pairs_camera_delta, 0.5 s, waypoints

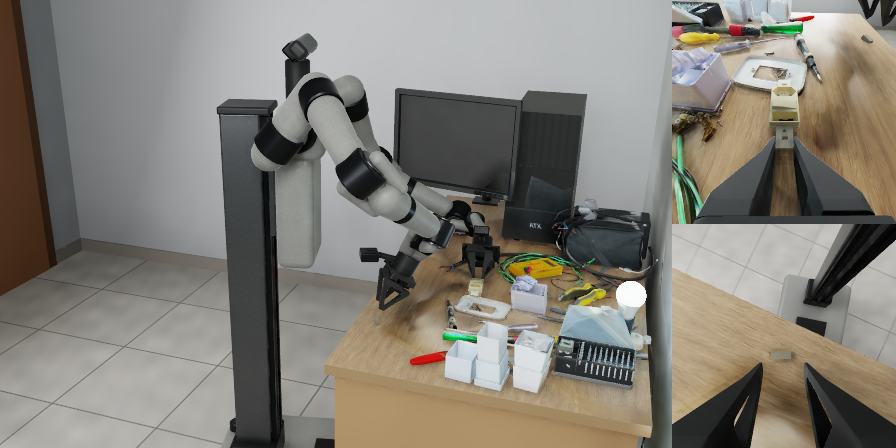R 110 185 1755, -48 84 25, -8 -33 94, 44. L 380 145 1964, -22 75 -62, -97 -8 25, 19. Base. Camera 829, 0 -94 -34

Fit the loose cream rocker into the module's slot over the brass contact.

R: position x=-13 y=+36 z=+10 rotation rx=+0.1 ry=-1.6 rz=-0.4 grip=+1 | L: position x=+0 y=+0 z=+0 grip=-4 | base forward=+0 left=+0 turn_left=+0.0
